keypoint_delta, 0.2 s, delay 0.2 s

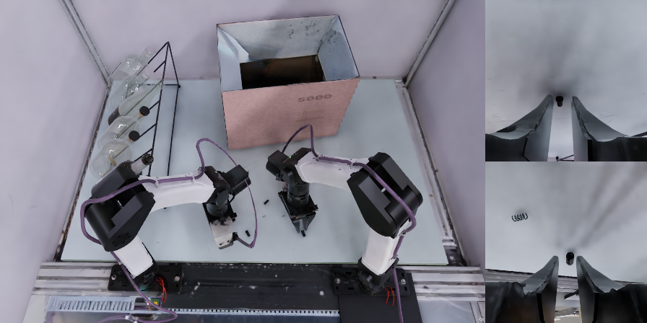R 144 935 332, 5 98 -18, 96 1 28, 19. L -110 938 404, -5 99 9, -94 -1 -35, 19. Camera 954, -2 86 51, 100 3 0

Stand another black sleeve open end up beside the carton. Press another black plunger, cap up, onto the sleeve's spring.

R503508496499499495508498498 L502503500497500500506499504
